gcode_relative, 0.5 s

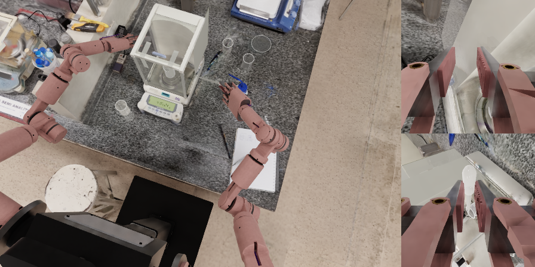R 639 -144 253, 61 55 -57, -62 -11 -77, 10. L 757 236 229, 72 -47 -51, -29 -87 39, 23. Camera 169 -216 1220, 26 9 -96, 32 -95 0

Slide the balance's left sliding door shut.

T1 G91 G1 X0.0 Y0.0 Z0.0 A0.0 B0.0 C0.0 S0.0
T2 G91 G1 X24.2 Y1.3 Z4.3 A-1.4 B0.5 C1.6 S23.7
